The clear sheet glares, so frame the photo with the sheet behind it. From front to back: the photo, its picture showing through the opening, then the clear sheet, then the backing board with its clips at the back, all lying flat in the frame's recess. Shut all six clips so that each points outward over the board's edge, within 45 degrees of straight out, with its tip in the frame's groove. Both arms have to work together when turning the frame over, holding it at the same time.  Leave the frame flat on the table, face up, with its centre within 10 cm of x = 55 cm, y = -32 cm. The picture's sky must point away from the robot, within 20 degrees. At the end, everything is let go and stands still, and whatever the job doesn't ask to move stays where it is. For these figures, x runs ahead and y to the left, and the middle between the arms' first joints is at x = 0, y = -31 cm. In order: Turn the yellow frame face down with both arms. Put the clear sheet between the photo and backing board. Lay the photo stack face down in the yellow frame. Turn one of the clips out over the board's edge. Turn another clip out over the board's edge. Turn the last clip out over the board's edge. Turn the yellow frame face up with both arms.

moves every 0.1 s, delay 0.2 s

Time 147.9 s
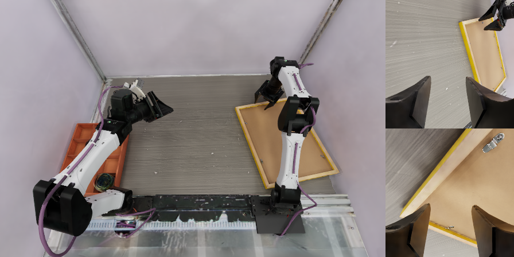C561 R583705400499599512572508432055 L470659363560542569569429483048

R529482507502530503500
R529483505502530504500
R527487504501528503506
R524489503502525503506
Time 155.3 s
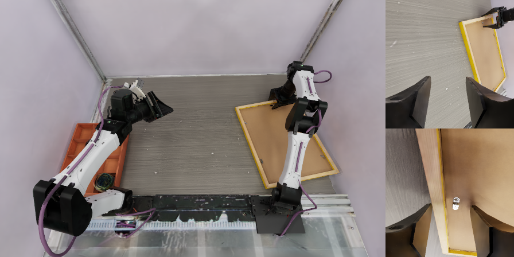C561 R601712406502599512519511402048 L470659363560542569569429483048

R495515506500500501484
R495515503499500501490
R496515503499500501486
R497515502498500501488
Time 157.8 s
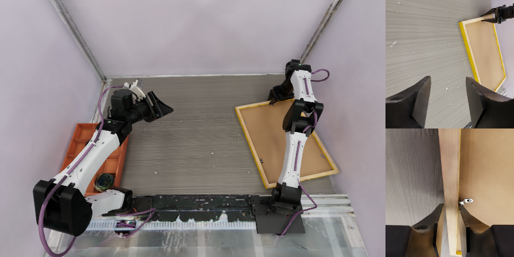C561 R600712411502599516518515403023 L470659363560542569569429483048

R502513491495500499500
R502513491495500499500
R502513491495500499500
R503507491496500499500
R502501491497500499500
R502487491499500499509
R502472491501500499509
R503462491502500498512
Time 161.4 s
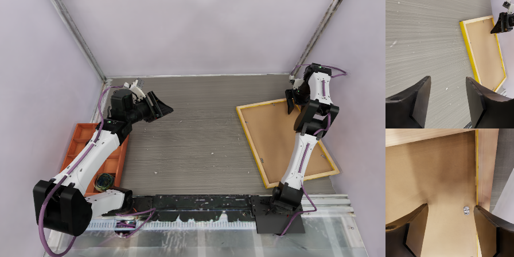C561 R627711392504600508600496506060 L470659363560542569569429483048

R519477496504494497500
R519479497504495497500
R518482497504496497500
R517482497504498497500
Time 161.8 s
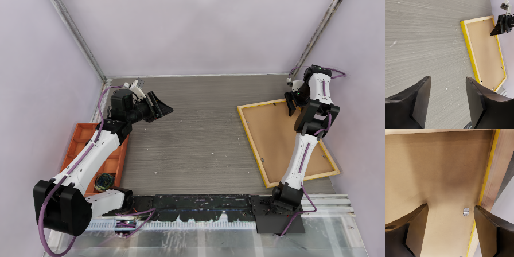C561 R628712391503600506599496516060 L470659363560542569569429483048

R516484497504499497500
R516486497503499498500
R516486497503499498500
R516486497503499498500
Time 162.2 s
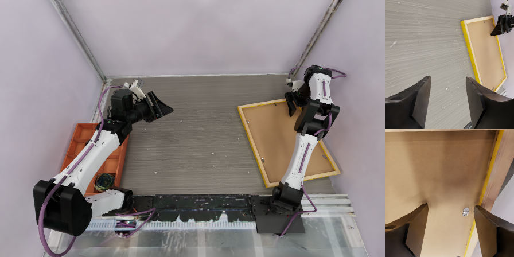C561 R628712391503600507598496518060 L470659363560542569569429483048

R516486497503499498500
R516486497503499498500
R516486497503500498500
R516486497503500498500
R516486498503500498500
R513487499503501498500
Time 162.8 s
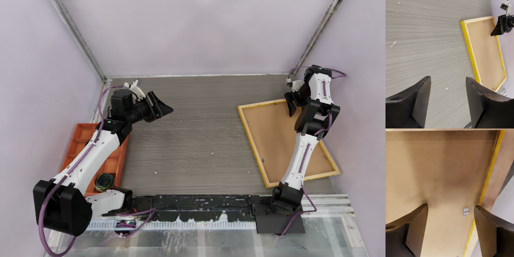C561 R629712390503600507598496519060 L470659363560542569569429483048

R506487502503500498500
R498487505503499498500
R495488507503499498500
R495488506503499499500
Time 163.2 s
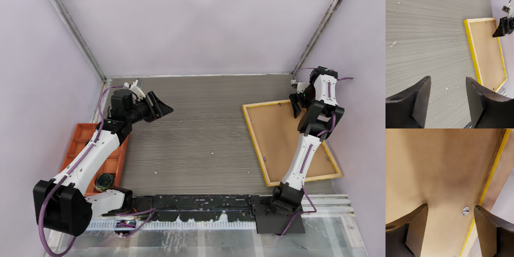C561 R634712388504600506598495518060 L470659363560542569569429483048

R496489506503500499500
R496493504
R494498503
R494502501
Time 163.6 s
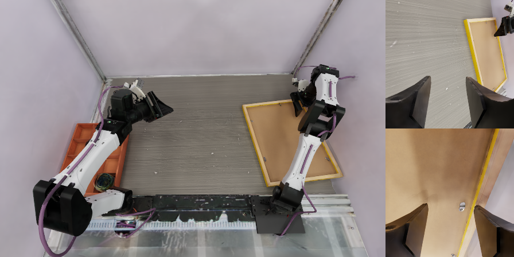C561 R635709389506599509598493518061 L470659363560542569569429483048

R494504500
R496504499
R497504498
R498504498
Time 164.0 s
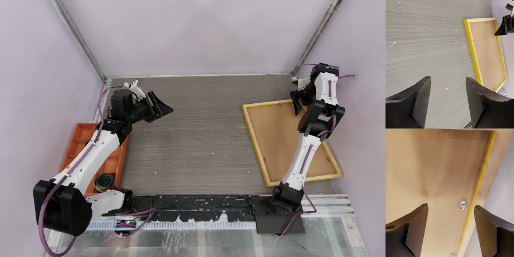C561 R634708390506599510598492519061 L470659363560542569569429483048

R498504498
R498504498
R499504498
R499504498
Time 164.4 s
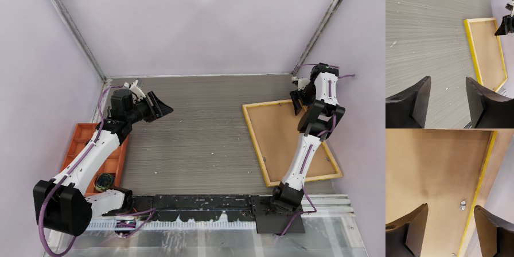C561 R634708390506599510598492518061 L470659363560542569569429483048

R499504498
R499503498
R499503498
R499503498
R500503498
R500503498
R500503498
R499503499
R500503499
R500503499
R500503499
R499503499
R499503499
R500502499
hold
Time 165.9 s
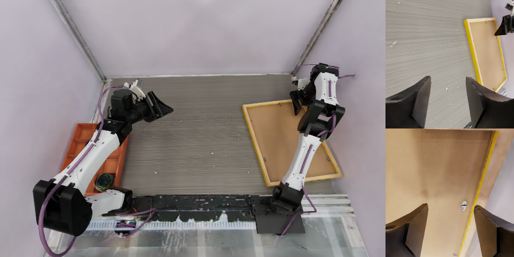C561 R633708390506599509598493518061 L470659363560542569569429483048

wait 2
R500494501501499499500
R500488501
R498477498503500498500
R495465495504500498500
R486465486504500498500
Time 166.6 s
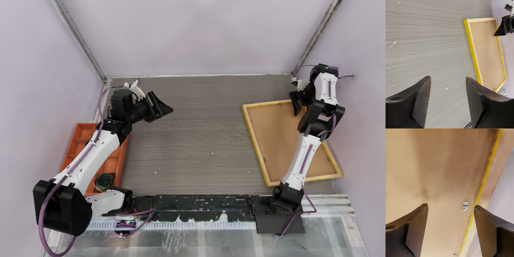C561 R633709389505599509598493518061 L470659363560542569569429483048

R477463479505501497500
R476466481506501497500
R475472486508501496500
R476480489508502496500
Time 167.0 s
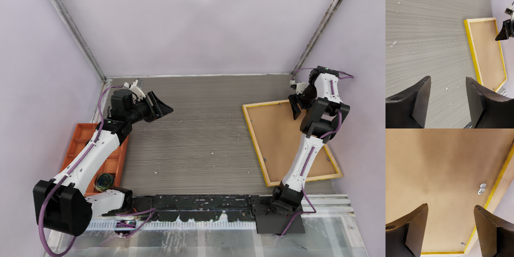C561 R627706380503600503598497518061 L470659363560542569569429483048

R473489481506502497500
R472489479505503498500
R472488480506503498500
R473486481507503497500
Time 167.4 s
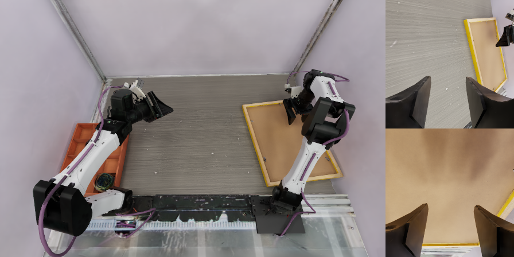C561 R618703372502600502598497518061 L470659363560542569569429483048

R472488480506503498500
R471489478505503498500
R470491478505503498500
R470492477505503498500
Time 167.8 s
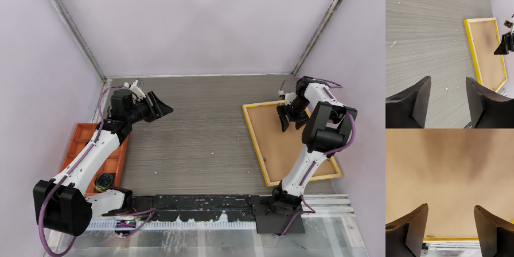C561 R608703362502600502599498517061 L470659363560542569569429483048

R470493476504503499500
R470493477504503499500
R470494476504504499500
R469495474503504499500
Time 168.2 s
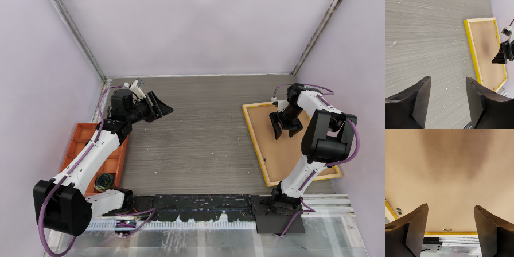C561 R597702352501600500599499516061 L470659363560542569569429483048

R469496473503504500500
R469497474503504500500
R470499474503504500500
R472500476502504500500
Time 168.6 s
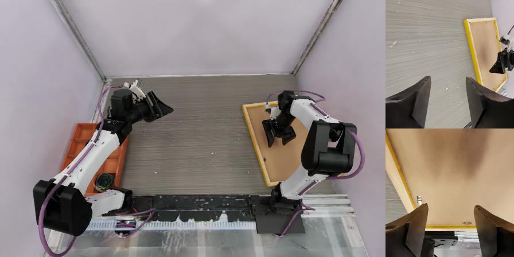C561 R587702341501600499599499516061 L470659363560542569569429483048

R476503481503504500500
R481505486503504500500
R484507489503504500500
R487505493503504500500
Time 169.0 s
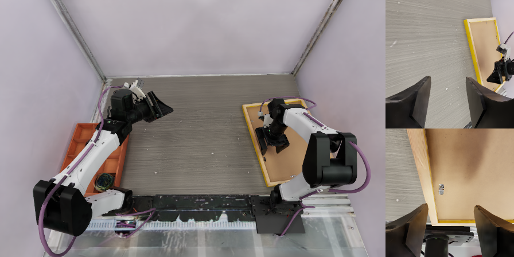C561 R579703333501600498599499515061 L470659363560542569569429483048

R491503498504503500500
R494503500504503500500
R495504501504502500500
R495505500503501500500
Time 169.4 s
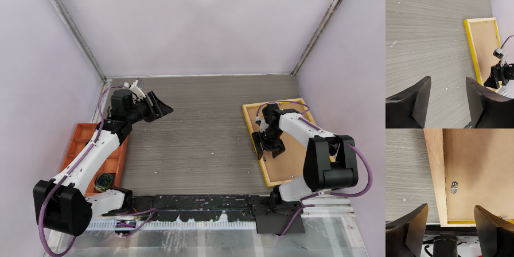C561 R575706329501600497599499513061 L470659363560542569569429483048

R495506501503501500500
R496504502504501500500
R497505503504501500500
R498505503503501500500
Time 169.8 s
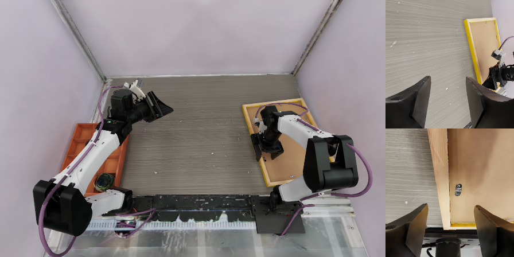C561 R574708328501600497599499512061 L470659363560542569569429483048

R499503504503501500500
R499501504503500500500
R499501503
R499501502
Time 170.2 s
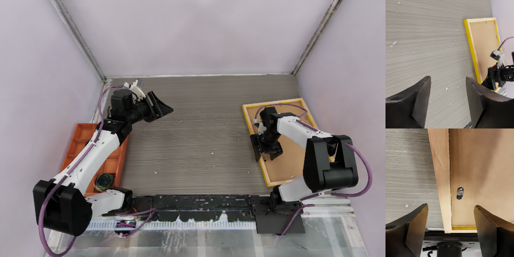C561 R574709328501600498599499511061 L470659363560542569569429483048

R499501502
hold
R500499502
R500499502
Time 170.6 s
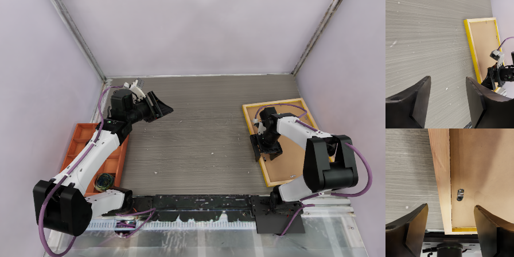C561 R573709328501600498599499511061 L470659363560542569569429483048

hold
hold
hold
hold
hold
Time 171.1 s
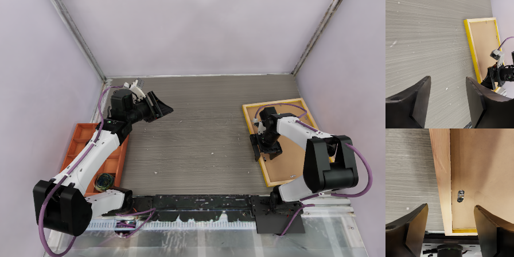C561 R573709329501600500599499511061 L470659363560542569569429483048

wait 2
R500500498
R501501496
R501502495500500500494
R502503495500500501494
R501506498
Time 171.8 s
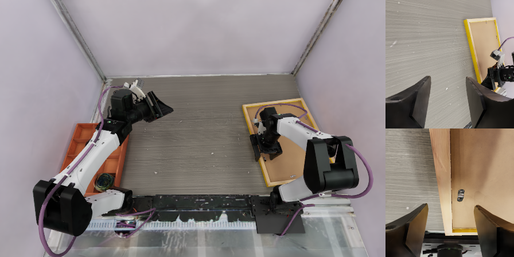C561 R573709328501600500599499511060 L470659363560542569569429483048

R501509500
R501508501
R501509502
R501510502
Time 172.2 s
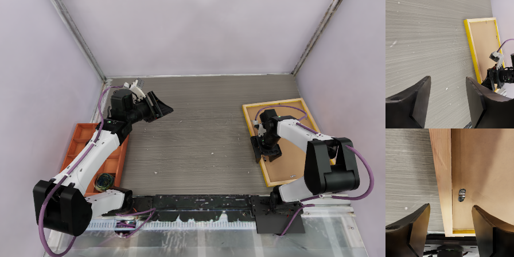C561 R573711327501600500599499511055 L470659363560542569569429483048

R501511501
R501511500
R501511500
R502509500
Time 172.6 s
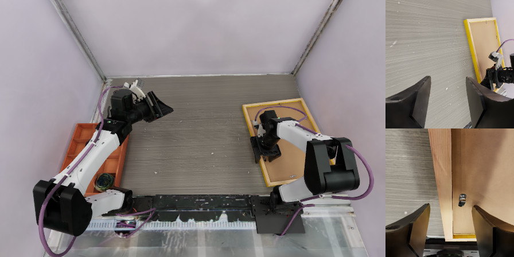C561 R573712327500600502599500511055 L470659363560542569569429483048

R502509500
R502509500
R501508500
R501508500
R501508500
R501508500
R501508500
R501508500
R501508500
R501508500
R501508500
R501508500
R501508500498500500495
R500508501498500500495
R498508502498500500486
R496508503498500501489
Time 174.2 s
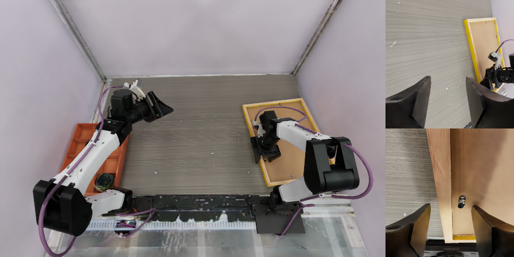C561 R573713327501600502599499511052 L470659363560542569569429483048

R494507503498500502481
R491507503498500504488
R490507503499500504480
R492507503499501503487
